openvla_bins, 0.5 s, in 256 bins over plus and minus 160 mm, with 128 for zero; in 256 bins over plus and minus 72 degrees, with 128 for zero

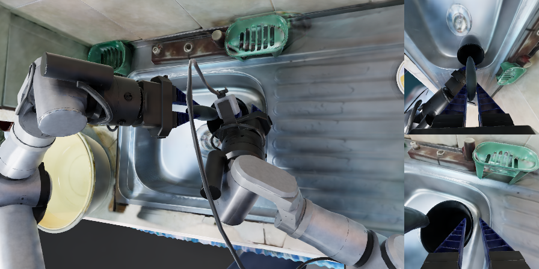R 112 -64 722, 11 -61 78, 87 -32 -38, 33. L -15 -53 627, 72 4 70, -2 -100 8, 21. Camera 696, -42 -9 -90

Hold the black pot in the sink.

132 127 138 128 128 128 78 131 128 133 126 128 126 0
